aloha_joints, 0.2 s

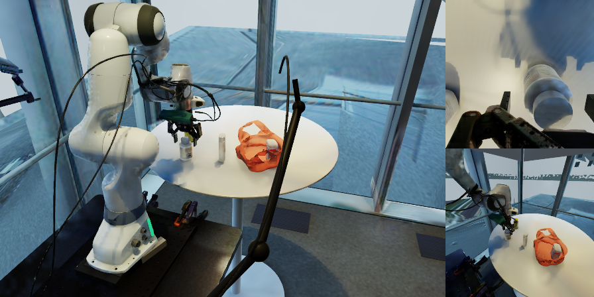R joints 5 13 0 -136 -1 146 7, 503 39 71, 0 0 -100, 2 100 0, 88. Camera -706 -585 782, 82 31 -48, 35 -94 -1
[0.088, 0.220, -0.006, -2.371, -0.013, 2.546, 0.124, 1.00]

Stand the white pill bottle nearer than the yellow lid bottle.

[0.090, 0.242, -0.007, -2.370, -0.015, 2.568, 0.129, 0.99]
